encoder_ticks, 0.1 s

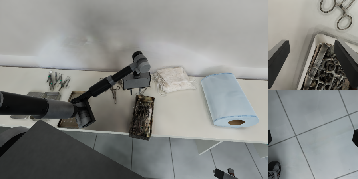R joints 91 -75 -88 -80 17 61 -6, 466 -430 -210, 34 0 -94, 0 -100 -1, 82. L joints -120 -92 130 -93 -14 116 -77, 603 233 84, 6 5 -100, 56 -83 0, 46. Torso joints 544. Base. Head 25 50. Camera 139 34 723, 58 26 -77, 43 -90 2
3079,1194,1051,1141,2245,2747,1985,82,682,1000,3524,992,1885,3367,1172,46,544,0,0,2048,2331,2615

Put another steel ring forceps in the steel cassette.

3079,1194,1051,1141,2245,2747,1985,82,668,1056,3420,1082,1940,3286,1174,44,544,0,0,2048,2331,2615
